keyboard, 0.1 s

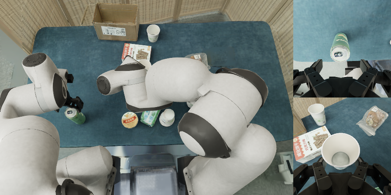R -26 942 445, 39 76 53, 80 1 -61, 63. L -336 879 232, -1 98 -22, 100 0 -2, 85. Camera 1063, 0 95 31, 100 0 0

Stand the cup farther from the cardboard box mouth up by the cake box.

R> a1 f2 w2
